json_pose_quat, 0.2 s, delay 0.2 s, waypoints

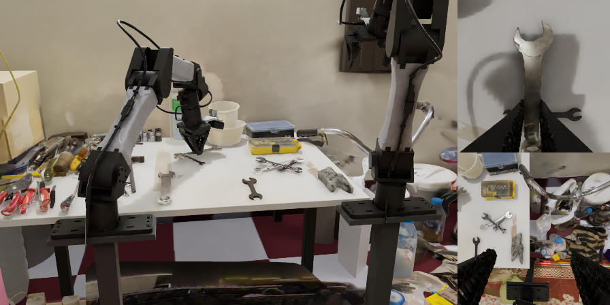R 272 -356 310, 43 2 -90, -2 -100 -3, 94. L 470 85 23, 7 -13 -99, -88 -47 0, 20. Camera -845 166 456, 94 -13 -32, -14 -99 0
{"right": {"position": [0.272, -0.356, 0.310], "rotation": [0.013, -0.975, 0.013, -0.223], "gripper": 0.094}, "left": {"position": [0.470, 0.085, 0.023], "rotation": [0.038, 0.854, -0.515, 0.063], "gripper": 0.020}}

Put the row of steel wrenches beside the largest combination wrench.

{"left": {"position": [0.471, 0.084, 0.048], "rotation": [0.039, 0.853, -0.515, 0.082], "gripper": 0.008}}
